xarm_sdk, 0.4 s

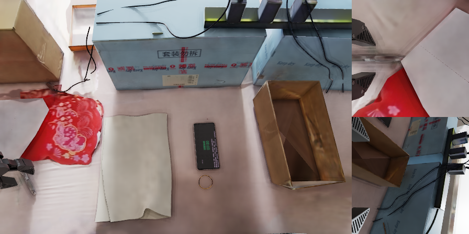R 266 -448 276, 75 31 -58, 38 -93 -1, 108. L 270 501 27, 0 0 -100, 56 -83 0, 49. Camera 156 38 762, 36 -2 -93, -5 -100 0
right.set_servo_cartesian([265.8, -448.0, 276.1, -179.3, -54.4, 21.6])
right.set_gripper_position(850)
left.set_servo_cartesian([270.5, 501.4, 27.3, 179.9, 0.1, 34.2])
left.set_gripper_position(386)

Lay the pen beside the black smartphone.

left.set_servo_cartesian([270.7, 502.3, 15.3, 179.9, 0.2, 34.4])
left.set_gripper_position(375)
